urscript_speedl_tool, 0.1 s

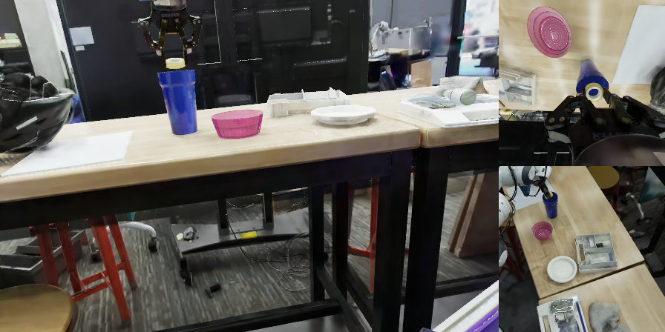R -175 -2 818, -9 96 28, -96 -1 -26, 45. Camera 173, -3 32 95, 100 8 0

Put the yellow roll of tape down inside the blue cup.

speedl(in_tool([0.000, 0.007, 0.000, 0.00, 0.00, 0.00]), a=5)
rq_move(240)
